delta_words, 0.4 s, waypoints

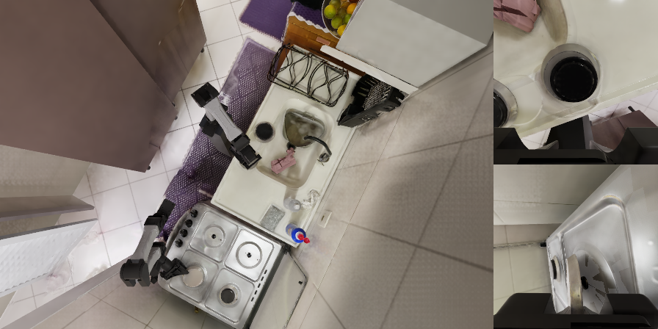R -333 1431 -449, 59 43 -69, -29 90 31, 17. L -50 1309 225, 4 100 -4, -77 0 -64, 44. Camera 1466, 0 99 10, 100 0 0

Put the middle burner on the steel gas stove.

R left 5 down 20 away 6 tipaway 4 cw 2 tipleft 2 close 2 L right 0 tipaway 0
